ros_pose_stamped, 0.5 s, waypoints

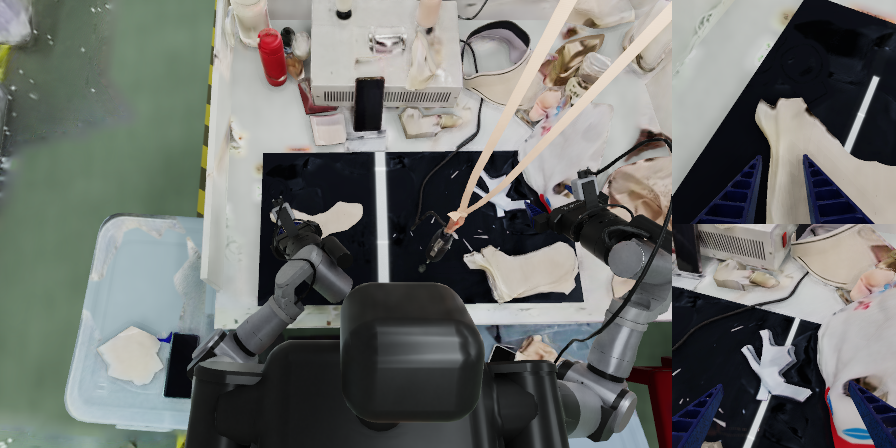R 431 -424 169, 74 30 -60, 36 -93 -2, 103. L 402 174 29, 61 33 -72, 49 -87 1, 36. Camera 44 53 1224, 29 0 -96, -1 -100 0
right_pose: {position: {x: 0.4306, y: -0.4240, z: 0.1694}, orientation: {x: -0.881, y: -0.157, z: -0.438, w: 0.092}}
right_gripper: {position: 0.1034}
left_pose: {position: {x: 0.4024, y: 0.1736, z: 0.0285}, orientation: {x: -0.898, y: -0.235, z: -0.361, w: 0.091}}
left_gripper: {position: 0.0362}

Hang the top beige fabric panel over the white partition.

left_pose: {position: {x: 0.4021, y: 0.1747, z: 0.0176}, orientation: {x: -0.898, y: -0.233, z: -0.361, w: 0.094}}
left_gripper: {position: 0.0356}
